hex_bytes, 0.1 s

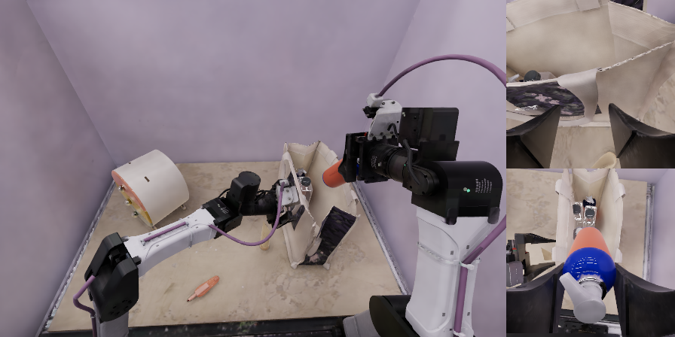R 241 382 386, -13 53 84, 99 -1 15, 54. L 130 593 414, 94 26 23, 16 27 -95, 61. Camera 839, 1 71 70, 100 -2 0

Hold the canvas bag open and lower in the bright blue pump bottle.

800800800800800800D5B80C80083A8047F47FE4DE
